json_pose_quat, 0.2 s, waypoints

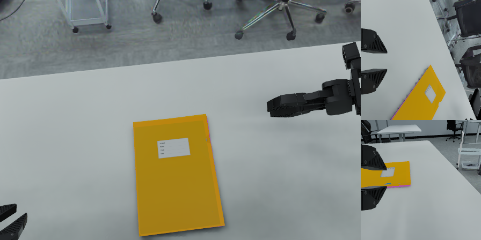R 442 -264 128, 13 85 -50, -8 -50 -86, 29. L 241 357 159, 60 -51 -62, -65 -76 0, 29. Camera 165 12 770, 39 -4 -92, -11 -99 0
{"right": {"position": [0.442, -0.264, 0.128], "rotation": [0.497, -0.864, 0.069, -0.037], "gripper": 0.029}, "left": {"position": [0.241, 0.357, 0.159], "rotation": [0.151, 0.845, -0.309, 0.410], "gripper": 0.029}}

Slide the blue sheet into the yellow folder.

{"right": {"position": [0.443, -0.265, 0.131], "rotation": [0.498, -0.864, 0.067, -0.039], "gripper": 0.030}, "left": {"rotation": [0.150, 0.844, -0.309, 0.411], "gripper": 0.030}}
